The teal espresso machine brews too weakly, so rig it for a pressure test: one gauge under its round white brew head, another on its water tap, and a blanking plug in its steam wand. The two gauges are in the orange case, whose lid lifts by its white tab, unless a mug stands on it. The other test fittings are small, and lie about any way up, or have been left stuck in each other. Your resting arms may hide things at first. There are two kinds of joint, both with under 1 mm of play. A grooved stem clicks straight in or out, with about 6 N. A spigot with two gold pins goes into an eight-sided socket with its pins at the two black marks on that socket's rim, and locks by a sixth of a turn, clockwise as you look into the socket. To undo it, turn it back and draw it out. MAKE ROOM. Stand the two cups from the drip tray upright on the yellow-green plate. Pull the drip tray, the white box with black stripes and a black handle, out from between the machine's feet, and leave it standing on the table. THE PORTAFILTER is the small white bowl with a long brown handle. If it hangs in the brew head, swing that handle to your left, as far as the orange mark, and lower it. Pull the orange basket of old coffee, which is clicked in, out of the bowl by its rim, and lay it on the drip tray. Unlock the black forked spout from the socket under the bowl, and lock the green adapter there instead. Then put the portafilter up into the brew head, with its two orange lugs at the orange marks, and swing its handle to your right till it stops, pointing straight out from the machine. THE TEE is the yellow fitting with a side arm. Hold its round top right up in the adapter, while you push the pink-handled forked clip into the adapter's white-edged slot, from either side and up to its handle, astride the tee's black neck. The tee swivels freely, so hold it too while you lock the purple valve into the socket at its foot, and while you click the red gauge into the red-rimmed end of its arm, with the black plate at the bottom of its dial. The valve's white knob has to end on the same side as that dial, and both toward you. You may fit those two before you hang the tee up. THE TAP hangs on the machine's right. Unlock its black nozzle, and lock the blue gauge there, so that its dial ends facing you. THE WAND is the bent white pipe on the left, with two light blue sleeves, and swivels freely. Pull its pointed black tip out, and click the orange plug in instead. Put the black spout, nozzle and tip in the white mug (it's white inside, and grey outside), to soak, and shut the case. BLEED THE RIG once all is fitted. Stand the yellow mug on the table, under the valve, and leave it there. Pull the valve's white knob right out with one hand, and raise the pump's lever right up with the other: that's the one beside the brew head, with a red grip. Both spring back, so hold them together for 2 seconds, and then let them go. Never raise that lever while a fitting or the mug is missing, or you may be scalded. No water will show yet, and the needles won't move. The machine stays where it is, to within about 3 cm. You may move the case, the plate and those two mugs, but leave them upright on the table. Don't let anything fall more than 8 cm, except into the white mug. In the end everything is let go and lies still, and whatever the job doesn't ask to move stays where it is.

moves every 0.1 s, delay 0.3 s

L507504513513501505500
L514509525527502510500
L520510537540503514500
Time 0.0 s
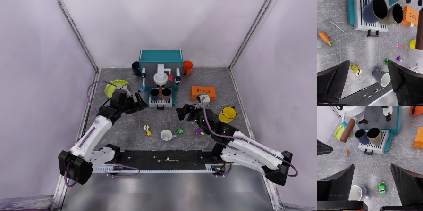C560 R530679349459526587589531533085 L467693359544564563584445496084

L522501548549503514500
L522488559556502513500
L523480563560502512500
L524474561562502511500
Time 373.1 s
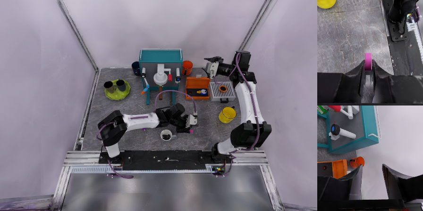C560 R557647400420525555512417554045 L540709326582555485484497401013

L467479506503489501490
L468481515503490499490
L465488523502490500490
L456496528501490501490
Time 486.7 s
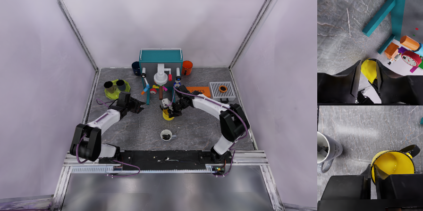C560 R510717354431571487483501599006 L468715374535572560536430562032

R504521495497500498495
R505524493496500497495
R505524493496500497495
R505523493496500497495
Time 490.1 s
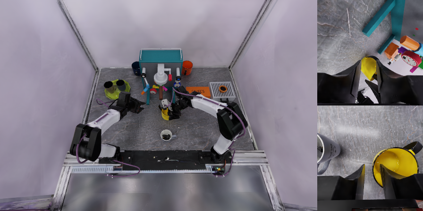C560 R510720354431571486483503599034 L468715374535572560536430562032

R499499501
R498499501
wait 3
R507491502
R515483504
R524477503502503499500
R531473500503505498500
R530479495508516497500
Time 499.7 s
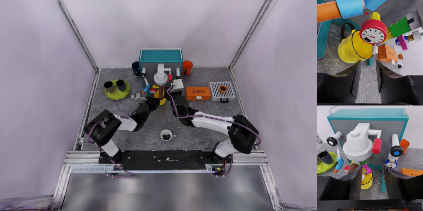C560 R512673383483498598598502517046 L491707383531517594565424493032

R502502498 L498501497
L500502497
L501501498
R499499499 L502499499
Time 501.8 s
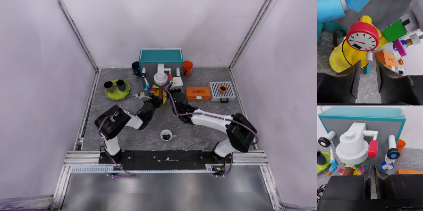C560 R513673387486500599599499514006 L497708388527510596567426489032

R498506508 L501500509
R498506507 L500499508
R499506507 L500499508
R499506507 L500499508
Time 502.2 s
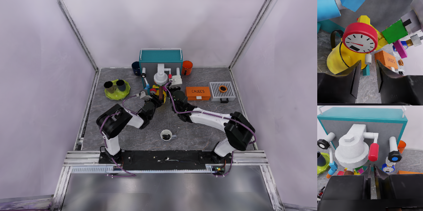C560 R512673389486500599599499514006 L498708389527510596567426489032

R499505506 L500499507
R499503503 L499499505
L500500502
hold
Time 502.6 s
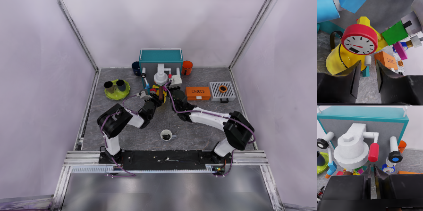C560 R512674391486500599599498514006 L498708390526510596566426489032

hold
hold
hold
hold
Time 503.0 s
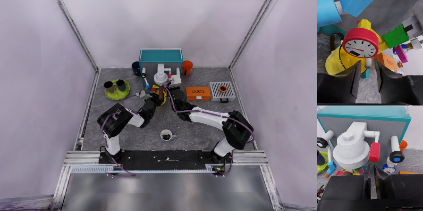C560 R512675391485501599599498515006 L498708391525509596565425490032

L499499501500500500468
L498499502500500500468
L499499501500500500479
L499499501500501500487
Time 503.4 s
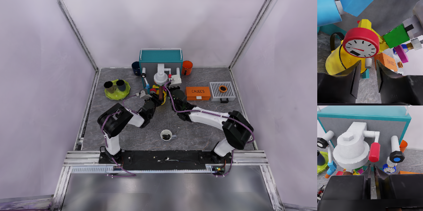C560 R512675391485501599599498515006 L498708391525509596565425490026

L499500501500501500487
L500499501500501500487
R501489502498500501500 L500500496501500500490
R503480504495500501500 L501501491502499500490
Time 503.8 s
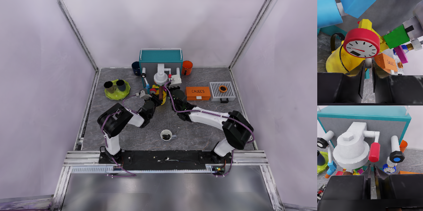C560 R512675391485501599599498515006 L498708392525509596565425490013

R503471505493500500500 L501502487
R503469502491499499500 L501503484
R504462503493499501500 L500503485501500500490
R504457505494499502500 L499503487
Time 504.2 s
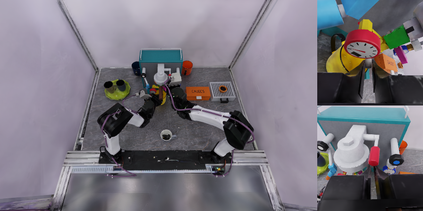C560 R512673392486504599599499514006 L497708392525509596565425490013

R505465504497499503500 L500503490
R505471506496500502500 L500503490
R503478507496500501500 L500503491
R502479508496500501500 L500503491
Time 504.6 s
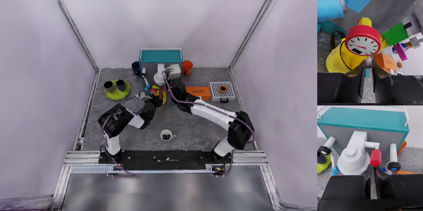C560 R511665394485513598599498515006 L498708390524508597565424490013

R501485507 L500503491
R501491507498500501500 L500503491
R500492507498500501500 L500503492
R500490509 L500502495
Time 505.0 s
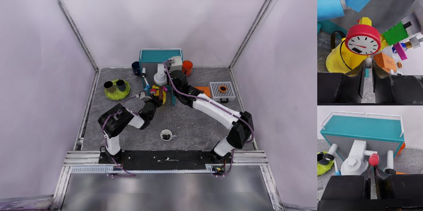C560 R512658396485518597599499515006 L498708389524507597565424490013

R500490510499500501500 L500502497
R500491510499500501500 L500502498
R500490510499500501500 L500502499
R500491509 L500502499
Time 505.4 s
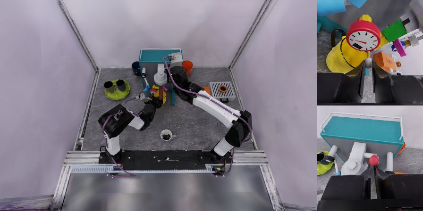C560 R512657398485521597599499516006 L498708388524507597564424489013

R500493507 L500502499
R500493507 L500502499
R500493507503501502500 L500503499
R500493507503502502500 L500503500
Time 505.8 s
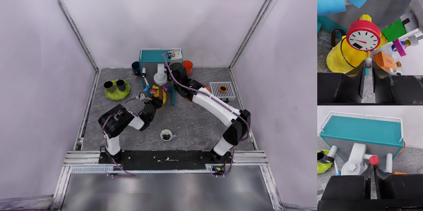C560 R512656399484524596599498517006 L498708388524507597564424489013

R500493507503502502500 L500502500
R500492506503502503500 L500503500
R501491505503502503500 L500502500
R501490505504502503500 L500502500
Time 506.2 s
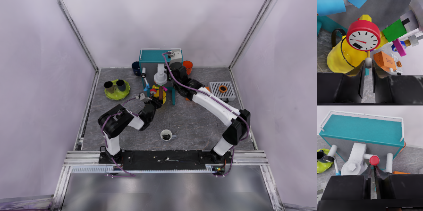C560 R512656399484526595599498517006 L497708388524507597565424489013

R501490505504502503500 L500502500
R501490505504502503500 L500502500
R501490505504502503500 L500502500
R501491505504502503500 L500502500
R501491505504502503500 L500502500
R501491505504502503500 L500502500
R501491505504502503500 L500502500
R501490505504502503500 L500502500
R501491505504502503500 L500502500
R501491505504502503500 L500502500
R501490505504502503500 L500502500
R501491505504502503500 L500502500
R501490505504502503500 L500502500
R501490505504502503500 L500502500
R501490505504502503500 L500502500
R501491505504502503500
R501490505504502503500
R501490505504502503500 L500501498
R501490505504502503500 L499501496
R501491505504502503500 L499501496
R501491505504502503500 L499501496
R501490505504502503500 L499501496
R501490505504502503500 L499501496
R501490505504502503500 L500501497
R501490505504502503500 L500501497
R501491505504502503500 L500501497
R501491505504502503500 L500501497
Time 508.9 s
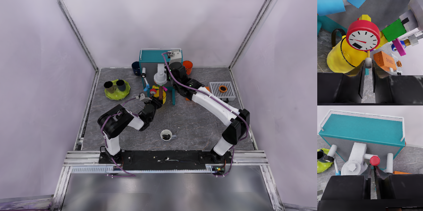C560 R512656399484526595599498517006 L498708387524507597565425489013

R501490505504502503500 L500502497
R501490505504502503500 L500502497
R501490505504502503500 L500502497
R501491505504502503500 L500502497
R501490505504502503500 L500501497
R501490505504502503500 L500501497
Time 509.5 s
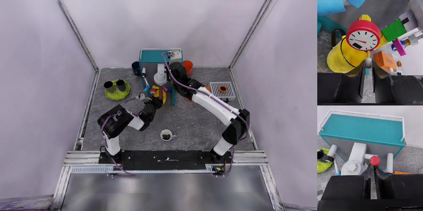C560 R512656399484526595599498517006 L498708387524507597565425489013

R501491505504501503500 L500502497
R501490505504502503500 L500502497
R501490505504502503500 L500502497
R501491505504502503500 L500501497
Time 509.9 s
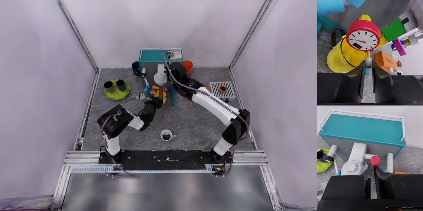C560 R512656399484526595599498517006 L498708387524507597565425489013

R501491505504502503500 L500502497
R501490505504502503500 L500502497
R501490505504502503500 L500502497
R501490505504502503500 L500501497
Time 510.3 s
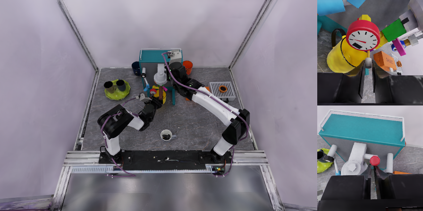C560 R512656399484526595599498517006 L498708387524507597565425489013

R501491505504502503500 L500502497
R501490505504502503500 L500502497
R501490505504502503500 L500502497
R501490505504502503500 L500502497
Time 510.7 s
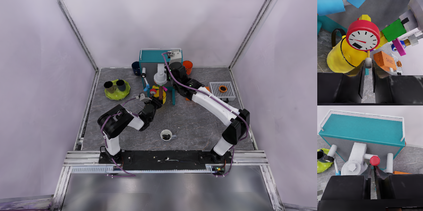C560 R512656399484526595599498517006 L498708387524507597565425489013

R501490505504502503500 L500501497
R501490505504502503500 L500502497
R501490505504502503500 L500502497
R501490505504502503500 L500502497
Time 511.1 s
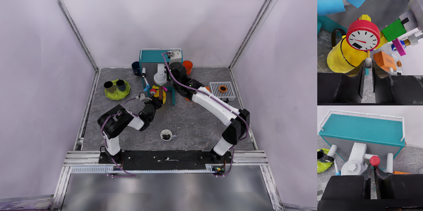C560 R512656399484526595599498517006 L498708387524507597565425489013

R501497497506502503500 L500502497
R501503490508502503500 L500502497
R502510485510502504500 L500502497
R503514479511501503500 L500502497
R503513477511501502500 L500502497
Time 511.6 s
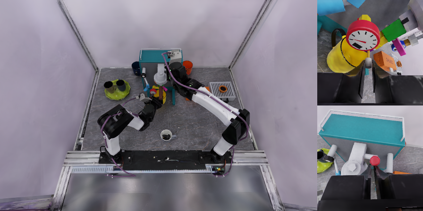C560 R512657400484525596599499517006 L498708387524507597565425489013

R500513477512500501500 L500502498
R500516481511500501500 L500501499499500500490
R500517484510500501500 L500501500499499500490
R501512487508499500500 L500501501
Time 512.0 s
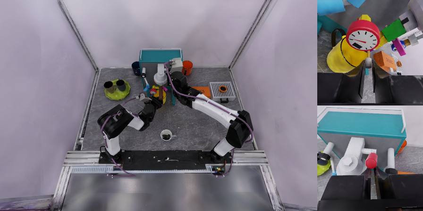C560 R513664397486517598599501514006 L498708387524507597565425489013

R501509489507499500500 L501501503499498500490
R501508491506499499500 L502501504499497500490
R501510491505499499500 L502500505499497500490
R500512492504499498500 L502500506499497500490
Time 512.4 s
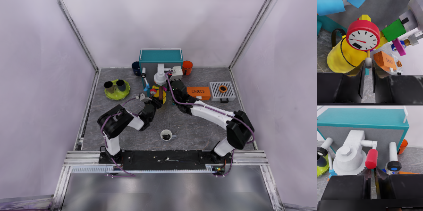C560 R513670395486508599599502514006 L498708387524507597565425489013

R500515492503499497500 L502500507499497499490
R499515493502499497500 L502500507
R499516493500499496500 L503500509500496499490
R498516493499499495500 L503499511500495498490
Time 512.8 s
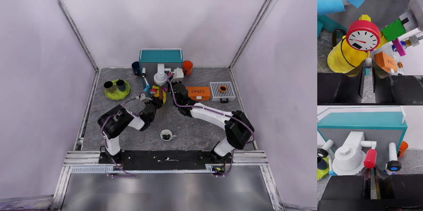C560 R513670395486502599599504514006 L498708387522508597566425491013

R499516492498499495500 L503499511500495498490
R499517492498499495500 L503499509500496498490
R499518492497499494500 L502499507500497498490
R499518492497499494500 L502499507500498497490
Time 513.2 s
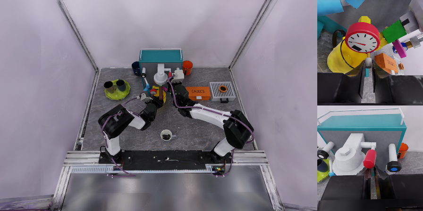C560 R513670396486498599599505514006 L498708389520508598567426493013

R498516493497499495500 L502499506500499497490
R498511494498499496500 L502499506501499497490
R498506496 L501499506
R499503498 L500499504
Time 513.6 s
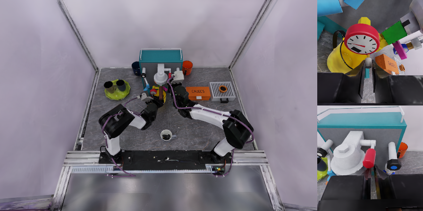C560 R514672395486499599599503514006 L498708389518509598567426494013

R499500499 L499499502
hold
hold
L500499500500500500518
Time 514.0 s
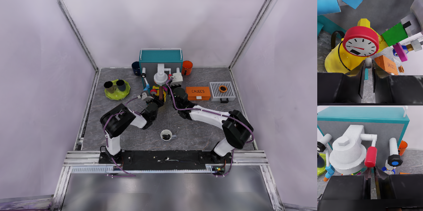C560 R513674394485501599599500515006 L499708390517508598566425495013

L500499500500500500518
L500499500500500500517
L500497500
L500494500
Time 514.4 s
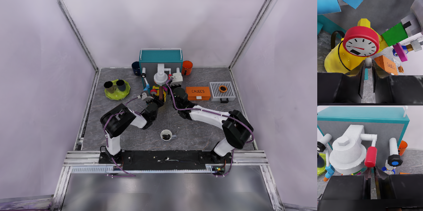C560 R513674394485501599599500515006 L499709390517509598566425495028

L500494500
L500494501
L500494500
L500494500
L500495500
L500495500
L500495500
L500495500
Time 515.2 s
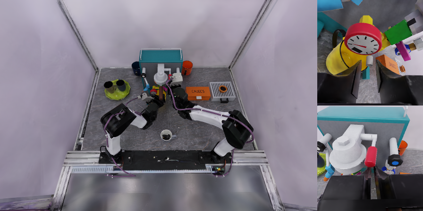C560 R513675394485501599599500515006 L499709390517509598566425496030

L500495501
L500495500
R500498500 L500495500
L500496500
L500497500
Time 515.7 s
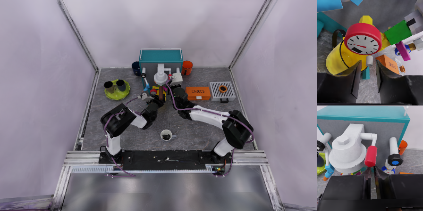C560 R513675394485501599599500515006 L499709390517509598566425495030

R500498500
hold
hold
hold
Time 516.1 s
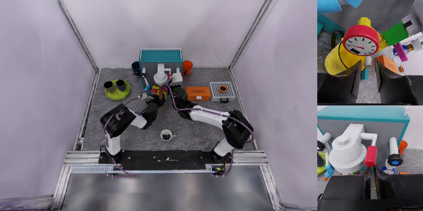C560 R513675394485501599599500515006 L499708390517508598566425495030

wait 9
R502499488 L495497491
R503499477 L491494482
R505499467 L488492474
R507505466 L490491473
R509511473498502498500 L493495476
R508516480496503496500 L495501481
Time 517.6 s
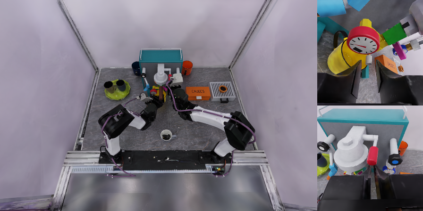C560 R512672390484499599599501516006 L497707388517508598565425494030

R507518485496503495500 L496505484498498502500
R506518487496503495500 L497507486497498503500
R506519489496503495500 L497509488497498504500
R506520490496502495500 L496508489497498503500
